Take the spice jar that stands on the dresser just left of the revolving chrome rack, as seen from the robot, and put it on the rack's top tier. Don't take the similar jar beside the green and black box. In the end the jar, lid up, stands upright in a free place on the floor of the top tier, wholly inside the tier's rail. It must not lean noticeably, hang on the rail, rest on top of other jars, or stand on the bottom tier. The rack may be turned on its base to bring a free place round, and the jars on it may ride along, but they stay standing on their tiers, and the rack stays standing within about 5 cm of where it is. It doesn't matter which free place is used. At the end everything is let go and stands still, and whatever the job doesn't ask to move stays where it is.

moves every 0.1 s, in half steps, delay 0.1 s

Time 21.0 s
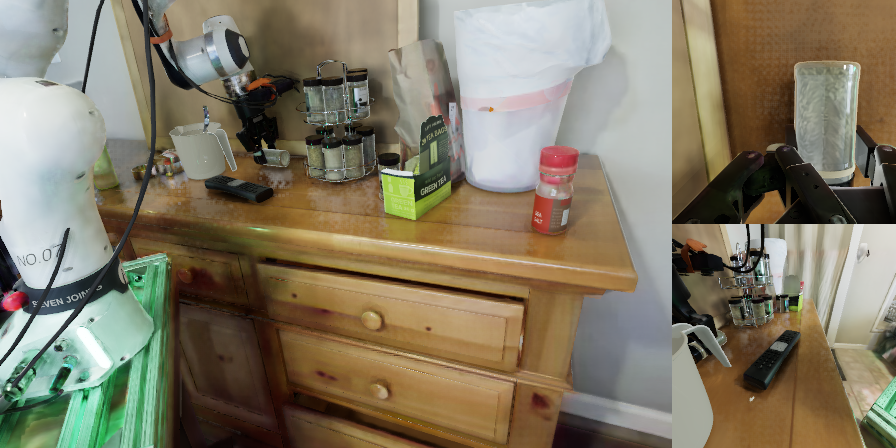C526 R447583514519598494453504412044e420456417

R499396480503512495490
R500388473503520493490
R499390467504534489490
R497398468505544485490
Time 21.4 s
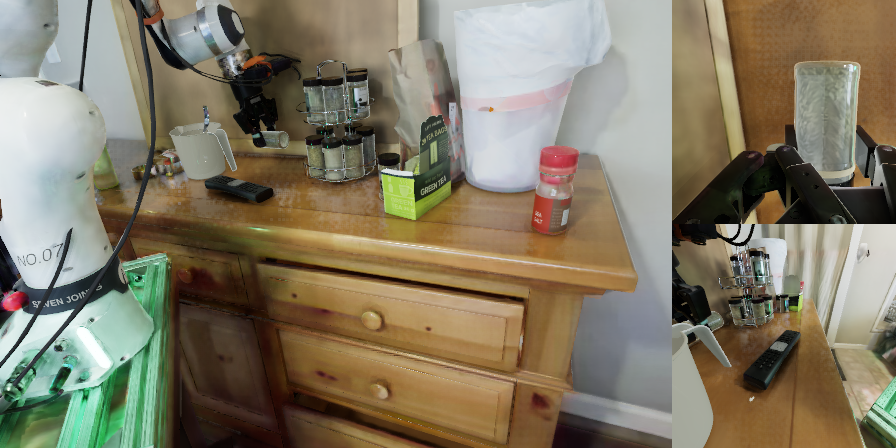C526 R449567513524597493447507416044e417452411

R499408467508550482490
R505414470509552477490
R514422472511552475490
R519426473510552473490
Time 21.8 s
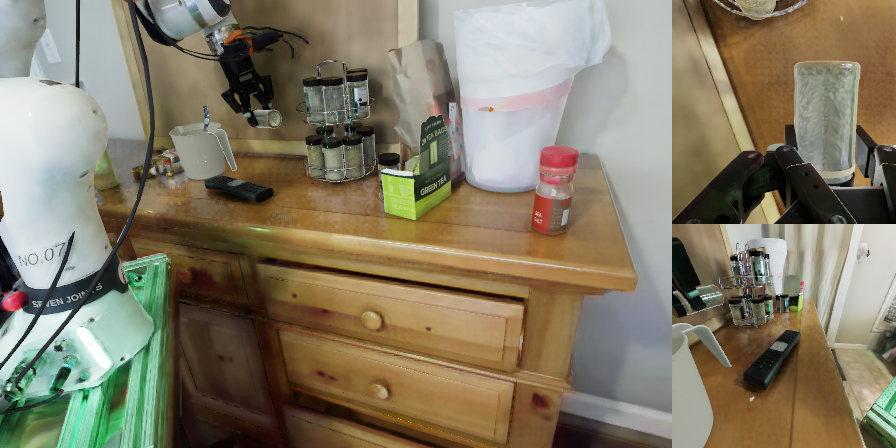C526 R448555510529595490430514430044e414448406

R523436476512552473490
R524442478512552471490
R526450480514550470490
R526454480516550470490
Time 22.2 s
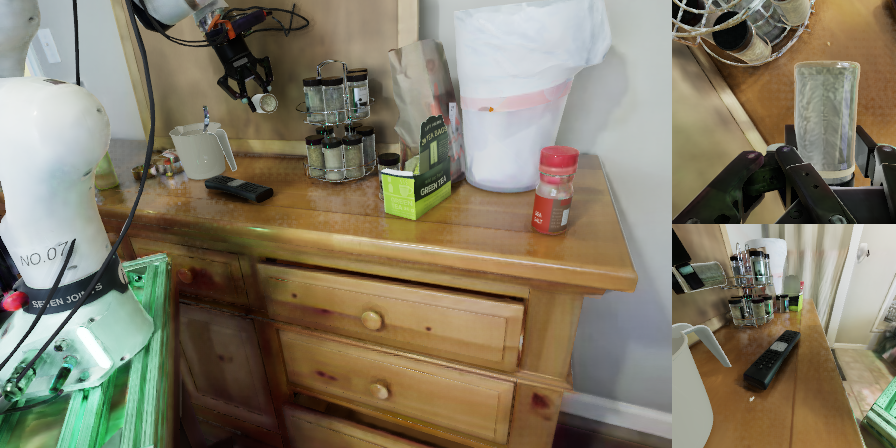C526 R451546507538591485417527451044e412447403

R529458481518548469490
R530460481518548469490
R530462481520546469490
R530464481520546469490
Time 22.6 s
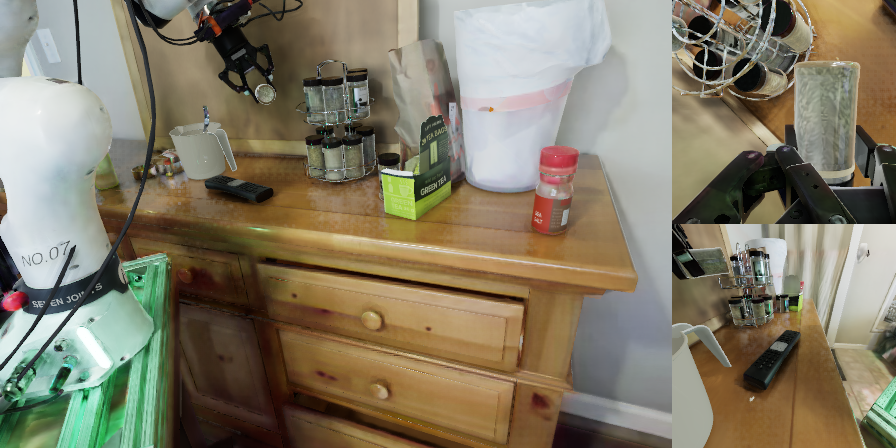C526 R455540504548586481413544478044e411446403

R529466483522546468490
R527466484522544468490
R528468487523542468490
R526468488523542466490
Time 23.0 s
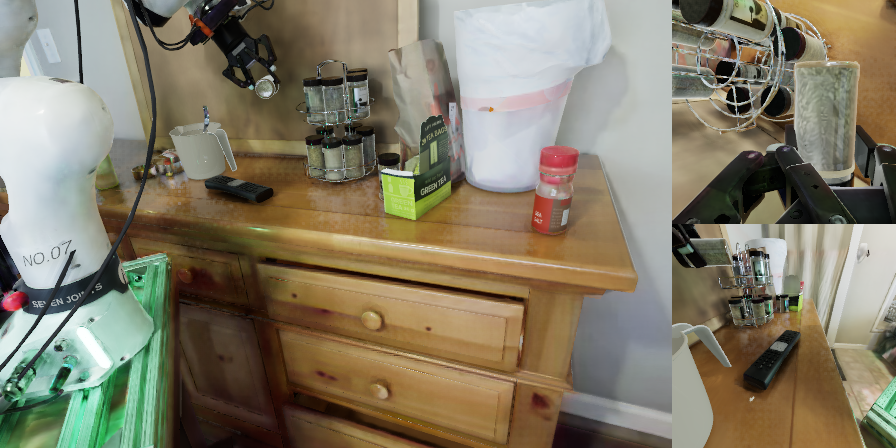C526 R459535502555581478417556499044e410446403

R526470490525542466490
R525472494525540466490
R524474499527540465490
R525478501527538465490
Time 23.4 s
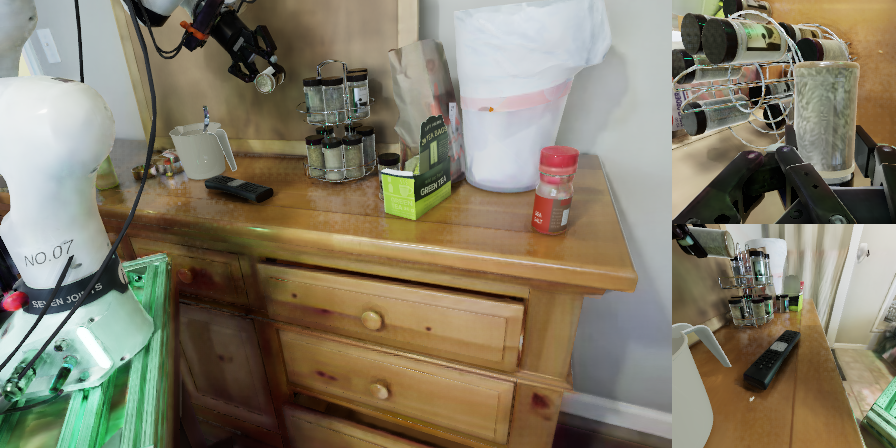C526 R463530500564573475432569526044e409446404

R525480502527538465490
R526482504527536465490
R526482504529536465490
R526484504529534465490
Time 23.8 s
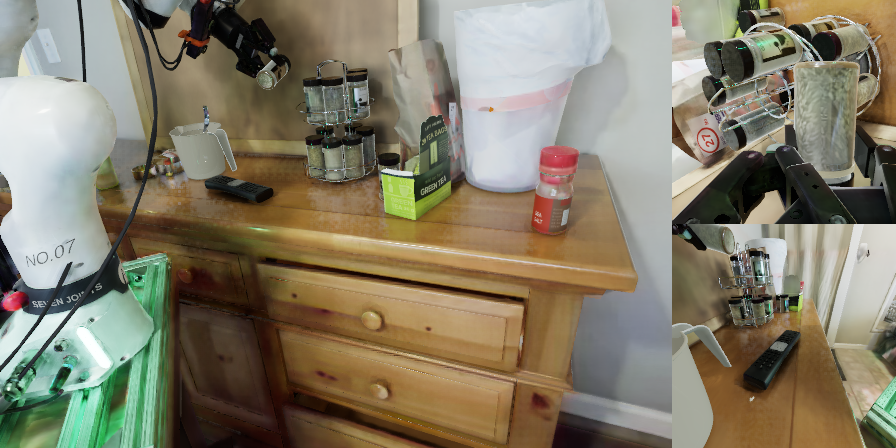C526 R465526500570566472449573545044e408447405

R526486504531532464490
R528486504530532462490
R527490502532530462490
R527492502532530462490
